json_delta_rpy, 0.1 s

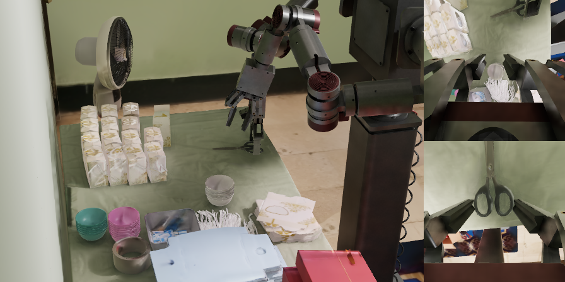R 336 -81 42, 3 2 -100, -15 -99 -2, 70. L 436 74 219, 25 -21 -95, -92 25 -30, 33. Camera 883 1752 1149, -19 -85 -49, -98 22 0

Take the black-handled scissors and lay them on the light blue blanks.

{"right": {"position": {"x": 4.5, "y": 2.7, "z": 4.9}, "rotation": {"roll": 0.2, "pitch": -0.8, "yaw": 4.0}, "grip": 0.70}, "left": {"grip": 0.42}}
